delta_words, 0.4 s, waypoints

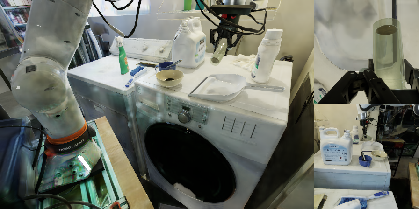R 274 212 704, -17 98 -12, -78 -5 63, 47. Camera 357, -4 56 83, 100 7 0

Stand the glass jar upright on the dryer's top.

R left 177 up 34 away 41 tipaway 17 ccw 17 tipleft 1 close 41
